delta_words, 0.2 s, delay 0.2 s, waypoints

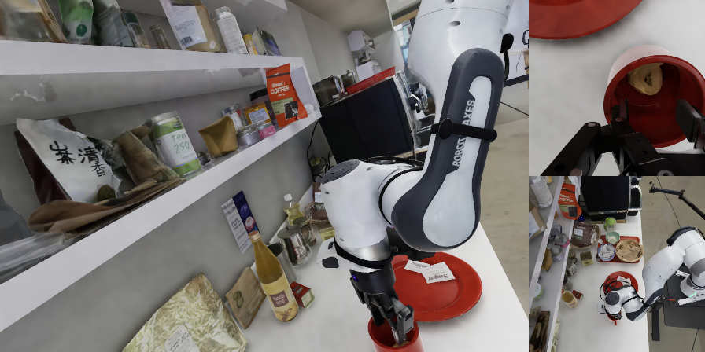R 82 468 420, -2 100 0, 36 1 -93, 49. Camera 548, -8 21 97, 93 36 0

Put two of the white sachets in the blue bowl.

R right 60 up 30 away 50 cw 9
